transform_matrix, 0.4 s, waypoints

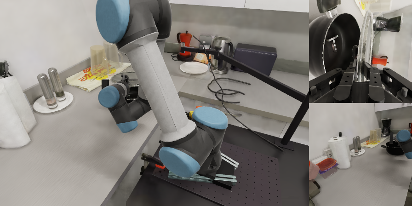R 182 445 188, 89 29 -36, 35 11 93, 10. Camera -521 -38 675, 74 35 -58, 43 -91 0
matrix: -0.312 0.346 0.885 0.182 0.950 0.112 0.291 0.445 0.001 0.932 -0.363 0.188; gripper: 0.010

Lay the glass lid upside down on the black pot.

matrix: -0.310 0.348 0.885 0.181 0.951 0.114 0.289 0.445 0.000 0.930 -0.366 0.175; gripper: 0.000
